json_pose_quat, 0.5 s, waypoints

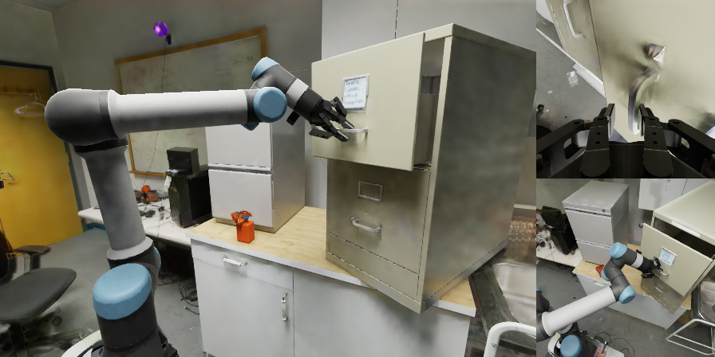R 487 -352 533, 32 -72 -61, 65 -30 70, 26. Camera -249 -574 580, 81 54 -23, 54 -84 -4
{"arm": {"position": [0.487, -0.352, 0.533], "rotation": [0.441, 0.805, 0.396, -0.017], "gripper": 0.026}}

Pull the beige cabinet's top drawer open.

{"arm": {"position": [0.388, -0.309, 0.533], "rotation": [0.451, 0.803, 0.389, -0.009]}}
